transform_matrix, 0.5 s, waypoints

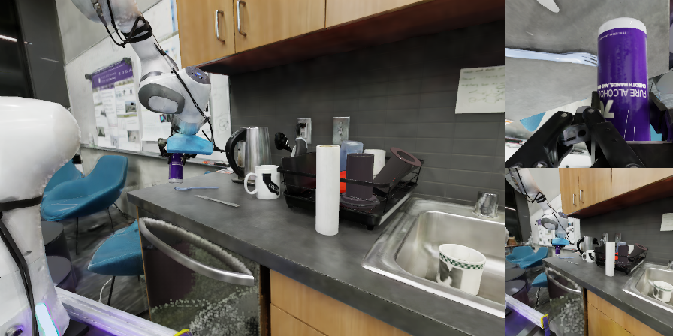R 518 65 260, 36 55 -75, -71 69 16, 47. Camera -178 -491 394, 91 36 -19, 36 -93 -3
matrix: -0.605 -0.710 0.361 0.518 -0.474 0.685 0.553 0.065 -0.640 0.164 -0.751 0.260; gripper: 0.047

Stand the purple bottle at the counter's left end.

matrix: -0.120 -0.984 0.130 0.552 -0.571 0.175 0.802 0.215 -0.812 0.022 -0.583 0.251; gripper: 0.008
